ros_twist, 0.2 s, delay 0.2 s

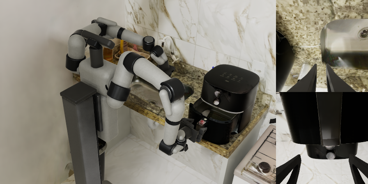R 230 -424 303, 99 -10 -13, 11 99 7, 76. L 382 -122 364, 24 -9 -97, 5 100 -8, 14. Camera -898 -983 1337, 63 53 -56, 64 -77 0

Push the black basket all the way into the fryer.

right_twist: {linear: {x: 0.027, y: -0.003, z: -0.047}, angular: {x: -0.08, y: -0.01, z: 0.09}}
right_gripper: {position: 0.077}
left_twist: {linear: {x: 0.000, y: 0.000, z: 0.000}, angular: {x: 0.00, y: 0.00, z: 0.00}}
left_gripper: {position: 0.015}
